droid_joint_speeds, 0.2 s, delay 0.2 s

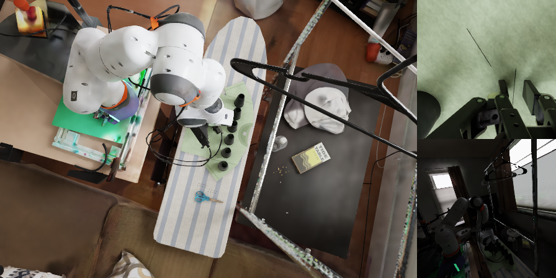R joints 11 46 -5 -146 -17 193 -28, 365 59 147, 0 0 -100, -78 63 0, 21. Camera 435 -202 1425, -5 15 -99, 95 30 0

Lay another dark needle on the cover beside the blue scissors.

[0.01, 0.00, -0.01, -0.01, -0.01, 0.00, 0.00, 1.00]
